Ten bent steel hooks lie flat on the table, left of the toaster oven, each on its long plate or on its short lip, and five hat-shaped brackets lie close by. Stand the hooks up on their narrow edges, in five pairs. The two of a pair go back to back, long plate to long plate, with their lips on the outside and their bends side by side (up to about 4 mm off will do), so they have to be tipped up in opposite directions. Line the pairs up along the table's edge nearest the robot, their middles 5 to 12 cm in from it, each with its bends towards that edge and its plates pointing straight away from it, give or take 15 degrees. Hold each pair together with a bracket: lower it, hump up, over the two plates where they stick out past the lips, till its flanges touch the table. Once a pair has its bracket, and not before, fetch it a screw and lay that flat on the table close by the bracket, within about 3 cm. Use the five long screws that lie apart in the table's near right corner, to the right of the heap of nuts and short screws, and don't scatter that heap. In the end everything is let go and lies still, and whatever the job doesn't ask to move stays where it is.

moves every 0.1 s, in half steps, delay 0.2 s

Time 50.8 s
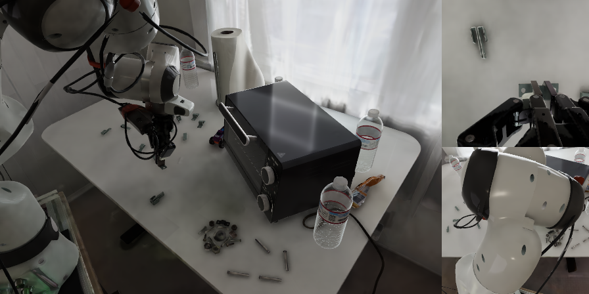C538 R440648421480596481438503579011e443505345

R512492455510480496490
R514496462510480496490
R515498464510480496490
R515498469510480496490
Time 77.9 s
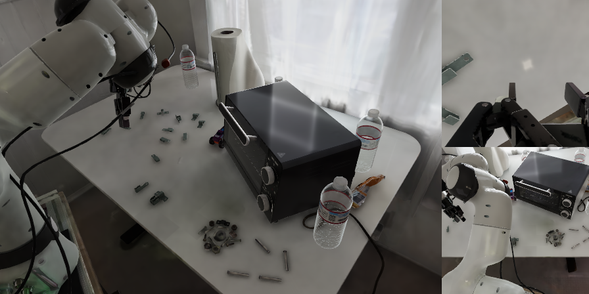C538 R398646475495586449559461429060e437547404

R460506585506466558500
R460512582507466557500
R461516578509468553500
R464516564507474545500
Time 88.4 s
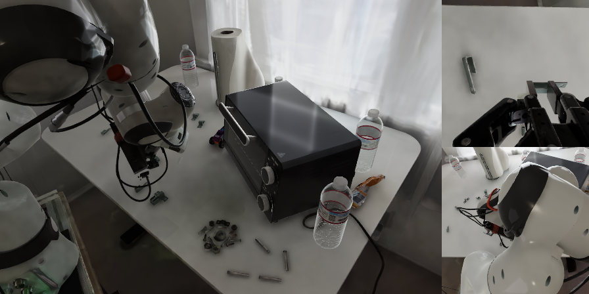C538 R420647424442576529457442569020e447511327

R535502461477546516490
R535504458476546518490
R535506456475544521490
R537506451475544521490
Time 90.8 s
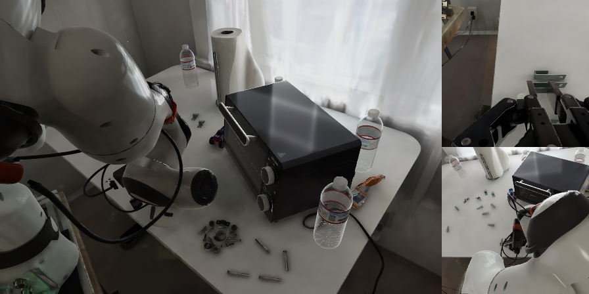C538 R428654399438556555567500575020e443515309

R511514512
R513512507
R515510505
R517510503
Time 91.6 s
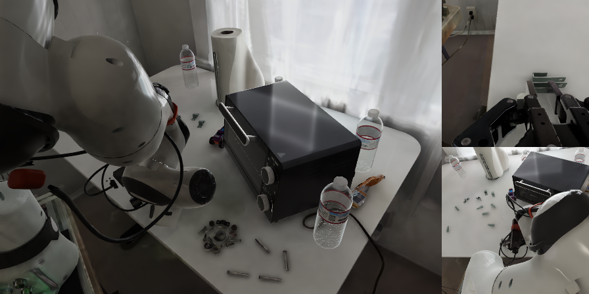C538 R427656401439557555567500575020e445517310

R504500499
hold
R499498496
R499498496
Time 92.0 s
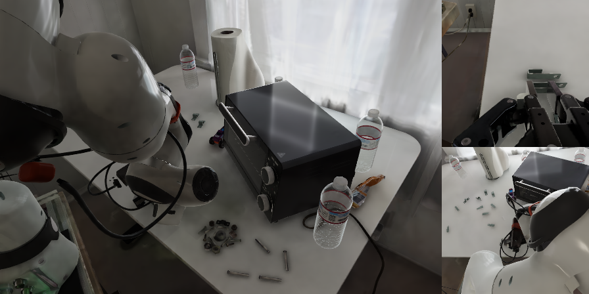C538 R429656402439558555566499575020e446517311

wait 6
R493502501
R487504507
R483506511
R483506511
R484510515
R484512518
R487512518
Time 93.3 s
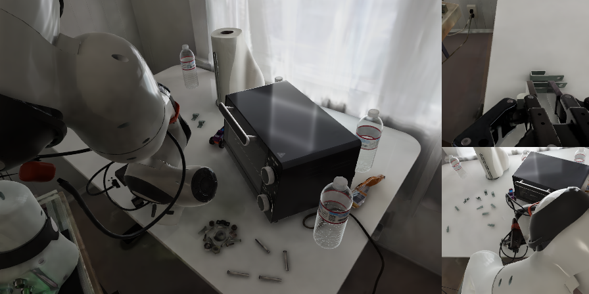C538 R427656402438557554566500575020e446517312

R487512518
R490512518
R493512515
R494512514
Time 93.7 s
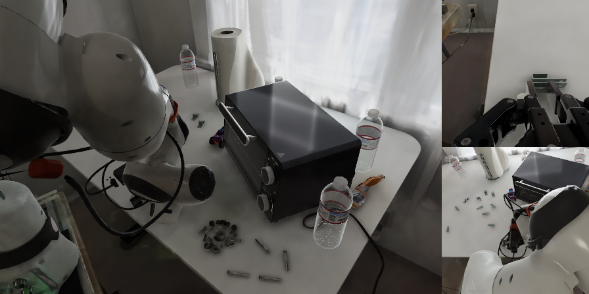C538 R426656402438558554566500575020e447517312

R495510513
R495510513
R495510513
R495510513
R494508511
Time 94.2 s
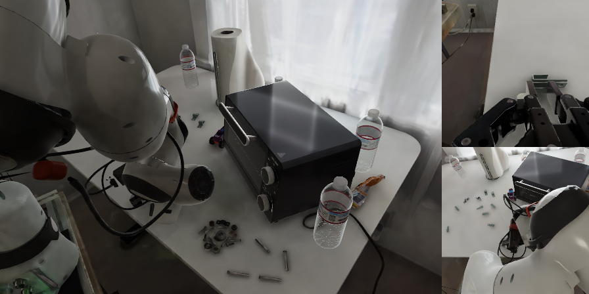C538 R426657403439558554566500575020e447518312

R494504508
R498502504
hold
hold
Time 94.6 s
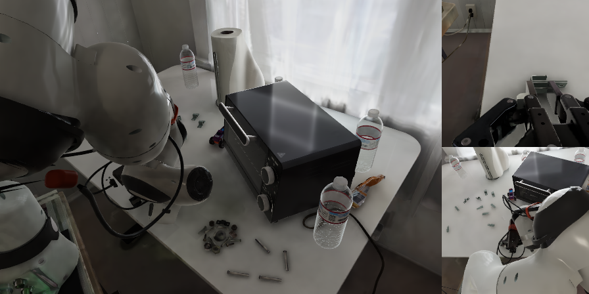C538 R425658404439558554566500575020e449519312

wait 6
R500498500
R499498501
hold
hold
hold
hold
R499498501500500500526
R499498501500500500526
R499498501500500500526
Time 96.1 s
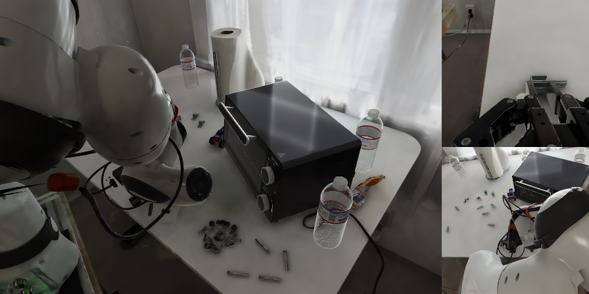C538 R425658404439557555566500575020e449520312

R499498501500500500518
R499498501499500501509
hold
hold
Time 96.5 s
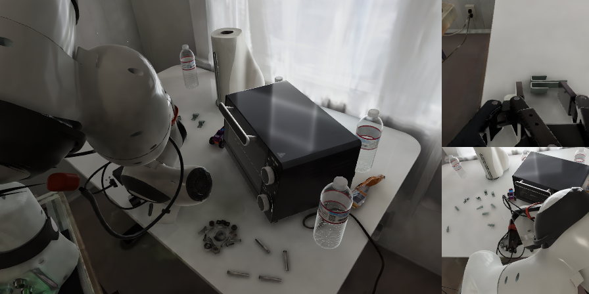C538 R425658405439557555566500575047e449520312

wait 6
R503498497
R504494496
R509486492
R512478489
R521462491500498497500
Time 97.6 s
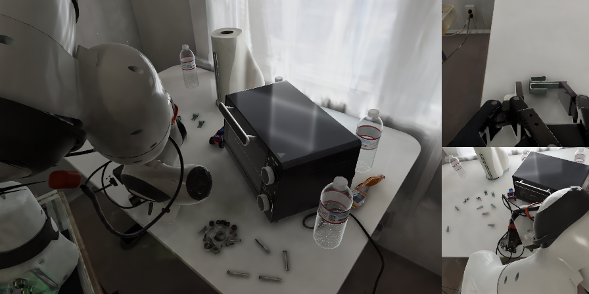C538 R425658405439558554567500575046e448519312

R530450494499498496500
R538448517495496489500
R541452538492494483500
R537460548491494481500
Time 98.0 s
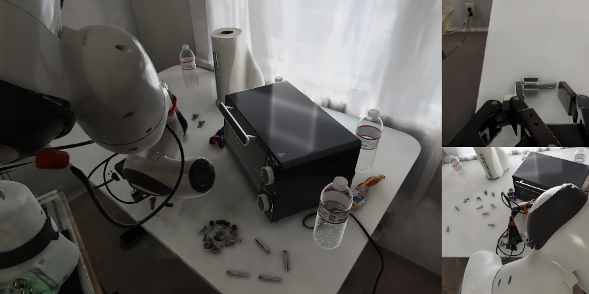C538 R429653406440560553566499575046e445514315

R539472562489494477500
R546484572487494474500
R550488582487494471500
R542492565489494477500
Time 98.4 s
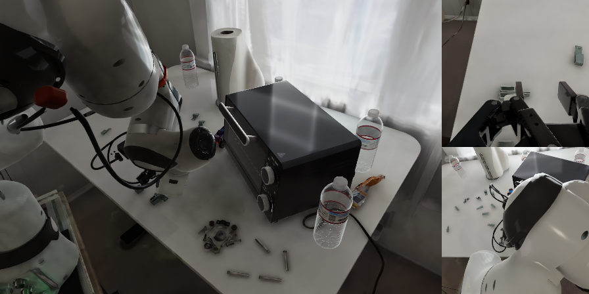C538 R432648413444567549563497577046e442509320

R545492568489494477500
R552494569489494477500
R559494579488494473500
R551496562491496479500
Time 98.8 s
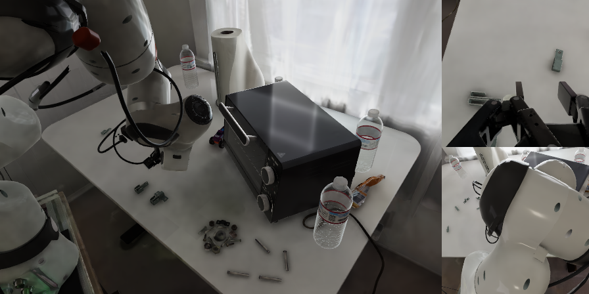C538 R436646424450575542560494580046e442505331

R552498564488494478500
R555502564486494477500
R563504572485494473500
R552504558488494478500
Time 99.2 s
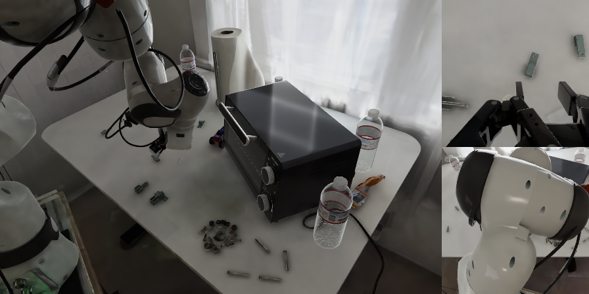C538 R441645436457583536556493583046e439503344

R551504562488494478500
R556506565486494477500
R563508572485492476500
R552508555488494481500
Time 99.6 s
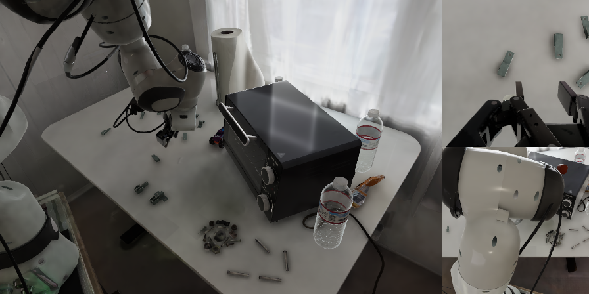C538 R445644446465588530552492585046e437502354

R549512558486494483500
R551516556483492483500
R558520564481492480500
R547522546483494485500
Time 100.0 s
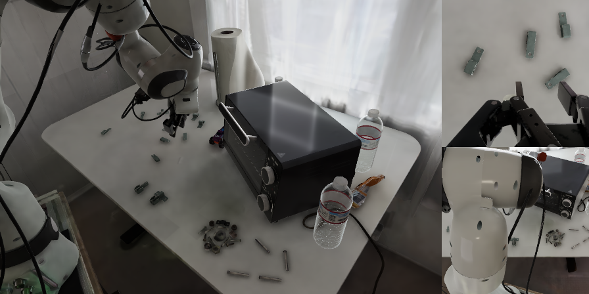C538 R450643457474593525548490587046e434503364

R547528552482492487500
R551538554481492485500
R561546564478490482500
R551548548482494490500
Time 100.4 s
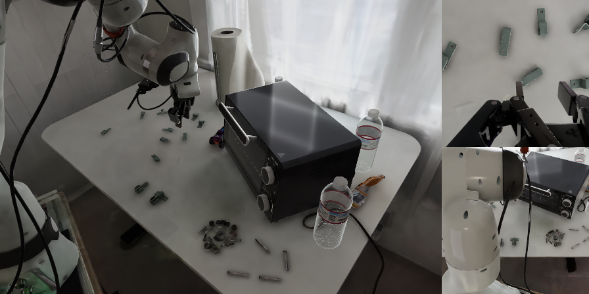C538 R454641468483597518544491590046e431504373

R551558551480494488500
R557566551479492487500
R562570551478492485500
R557570545479494487500
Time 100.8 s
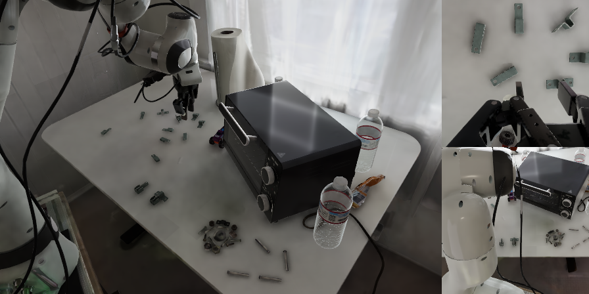C538 R459642479492599511539493592046e430510382

R553574535480494488500
R550576521482496490500
R548576510485496493500
R544572500486498494500
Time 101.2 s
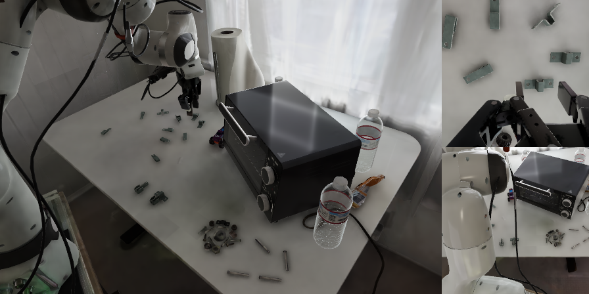C538 R462644488497600506535495593046e430515389

R540568490487500495500
R537564481489500497500
R533564477487500498500
R530566474487500498500
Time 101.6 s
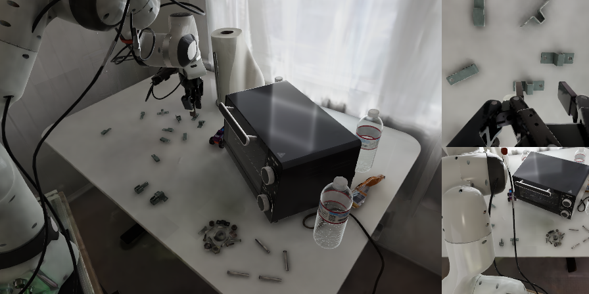C538 R464648492499600504535496594046e431520394

R529566472489500497500
R529566472490500498500
R529566472490500498500
R530560474490500498500
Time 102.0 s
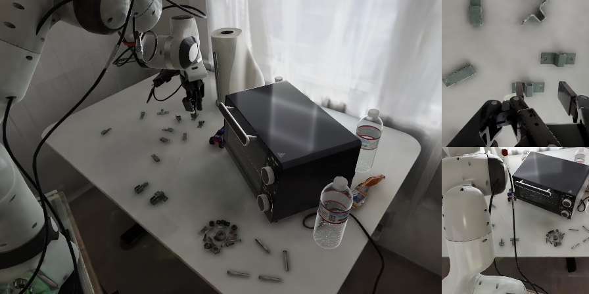C538 R464650492499600503535497594046e431522395

R530556474492500497500
R529552475492498497500
R528550474492498497500
R528550474492498497500
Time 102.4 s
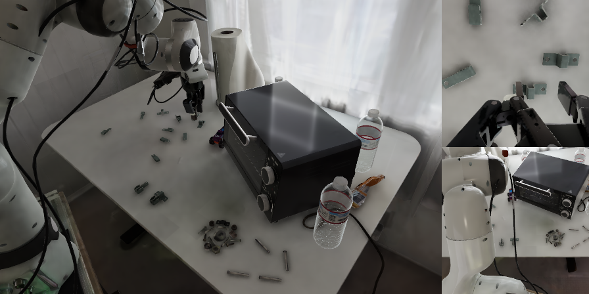C538 R464652491499600503535498594046e432523395

R528550474492500497500
R523546478493500498500
R516532488
R507516496
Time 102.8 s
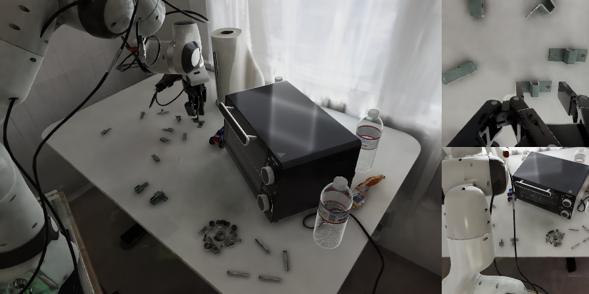C538 R466655489500600501534499594046e432524396

hold
R499492501
R497490500
R496492498
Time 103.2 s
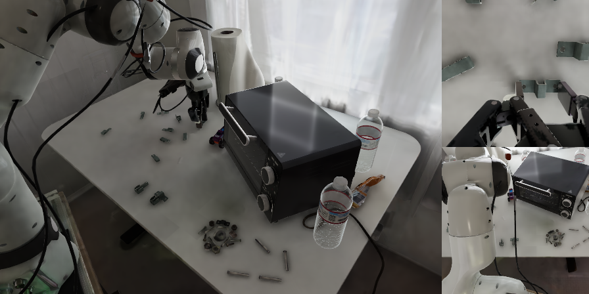C538 R468659489500600499534501594046e434527397

R496494496
R496494493
R497494494
R497494494
R496494496
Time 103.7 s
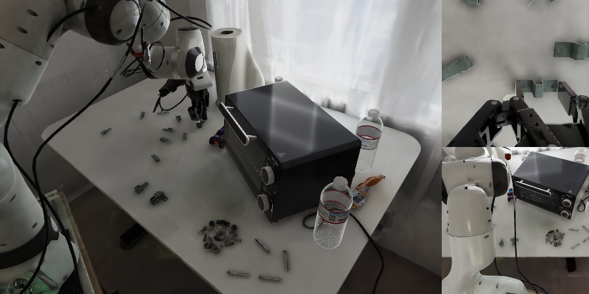C538 R468659489500600499534501594046e433527397

R496496496
R496498496
R496500496
R497502494
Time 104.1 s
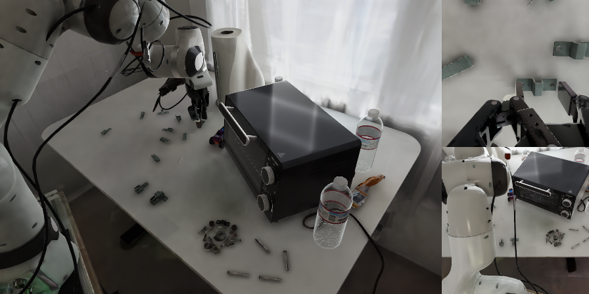C538 R468658489501600499534501594046e433527397

R499502496
hold
hold
hold
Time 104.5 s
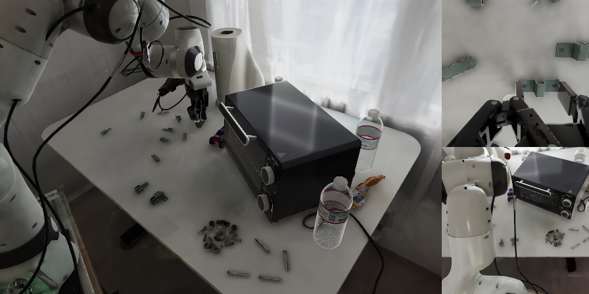C538 R467658488500600499534501594046e433527397

hold
hold
hold
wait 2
R497500503
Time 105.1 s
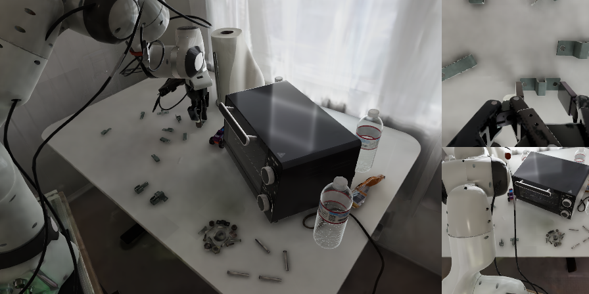C538 R468658488500600499534501594046e433527397

R497500503501500501460
R499500501501500501460
R500500503500500500460
R501500501500500500466
R500500503500500500475
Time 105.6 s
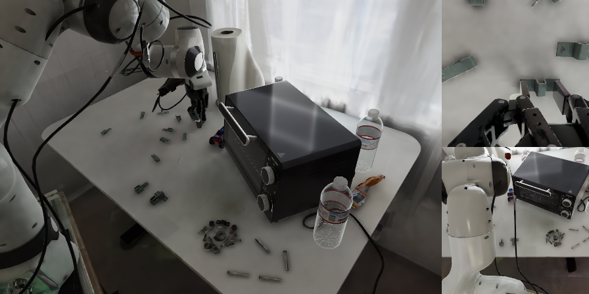C538 R467658488500600499534501594030e433527396

R500500503500500500484
R500500503500500500490
R500500503500500500490
R500500503500500500490
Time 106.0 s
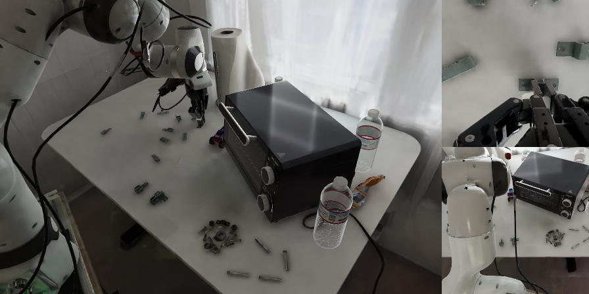C538 R467658488500600499535501594010e433526396

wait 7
R501502501
R501496501
R501490501
R496472493500496500490
R492454486500492500490
R480446458500482500490
R468442428499472501490
R464450413497470503490
R460460400499464501490
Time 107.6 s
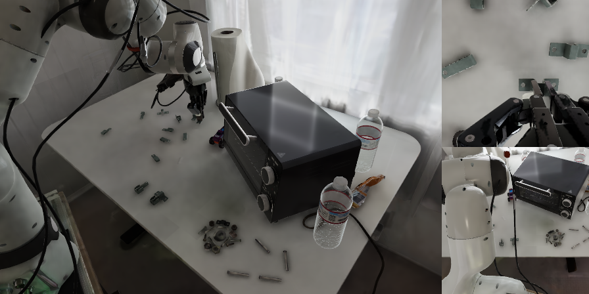C538 R466652488501600500530500595010e432522394

R457470394500460500490
R455478394500460500490
R453482390500458497490
R455482389500456497490
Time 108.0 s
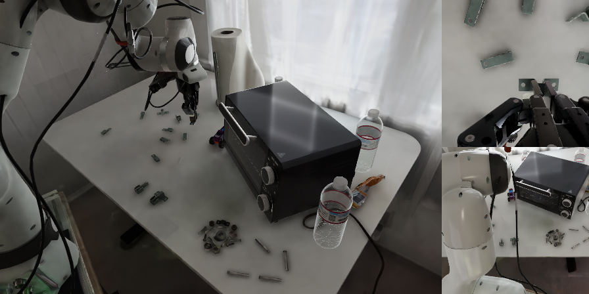C538 R461648478499600499517501599010e430514388

R456482393500456497490
R457484391500456497490
R459484393502454496490
R460486397502456496490
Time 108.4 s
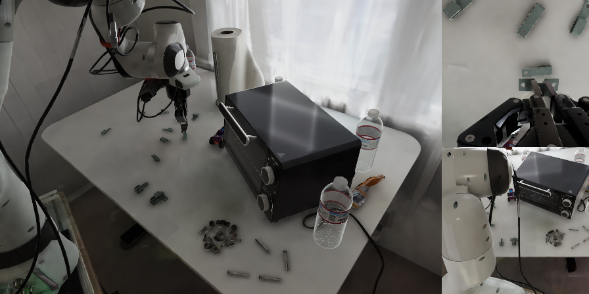C538 R453646464498600499497501600010e427505379

R459488396502456496490
R459488396502454496490
R463488400503456494490
R463490400502456493490
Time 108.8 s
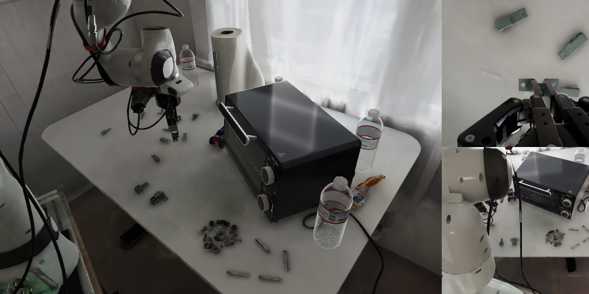C538 R447646453498600499480501598010e424500373

R463492397502454493490
R464492401502456493490
R464494401503454494490
R464496401503454494490
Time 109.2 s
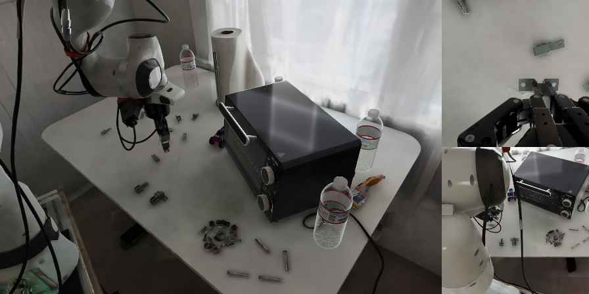C538 R441646440498600499462500592010e419495368

R466498406502456496490
R467502410502460496490
R471504420502464496490
R478504430503468494490
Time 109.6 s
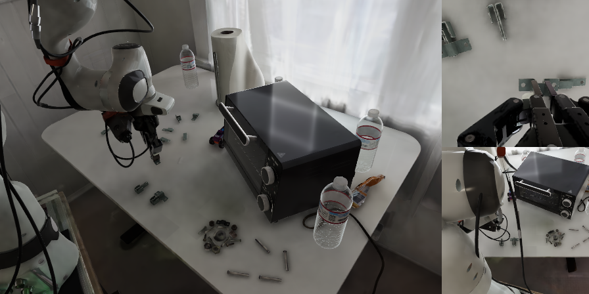C538 R434648426498600499443500582010e413491363

R483504442503472494490
R488502453503474494490
R495498469503480494490
R501500477503482494490
